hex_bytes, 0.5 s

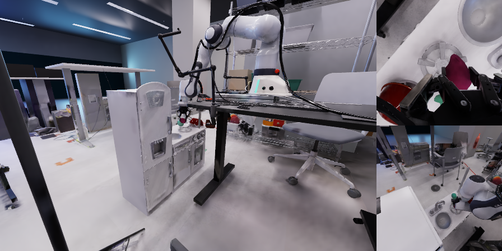R -47 333 1255, -6 100 2, -98 -5 -18, 48. Camera 434, 0 29 96, 100 0 0

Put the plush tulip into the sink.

A0795882368A901404E8B
